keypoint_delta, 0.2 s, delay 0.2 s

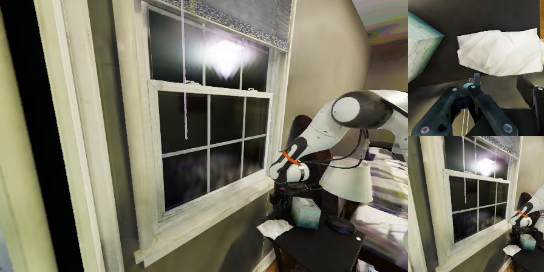R 445 581 748, 1 100 0, -94 1 -35, 57. Camera 706, 0 20 98, 100 0 0

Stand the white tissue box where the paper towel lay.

R561430520507500476488499522
